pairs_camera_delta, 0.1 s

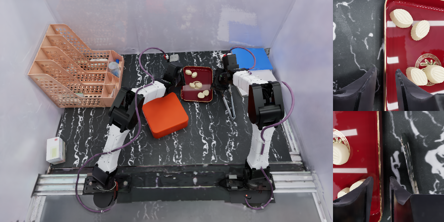R 253 -127 1130, -18 -4 98, 95 23 19, 21. L 77 -170 1147, 29 -42 86, 93 -8 -35, 26. Camera 954, -3 -51 -86

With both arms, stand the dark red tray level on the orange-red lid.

R: position x=-5 y=+0 z=+13 rotation rx=-0.3 ry=+0.0 rz=-0.2 grip=-1 | L: position x=+8 y=+6 z=+21 rotation rx=-1.3 ry=-0.3 rz=+0.6 grip=-1
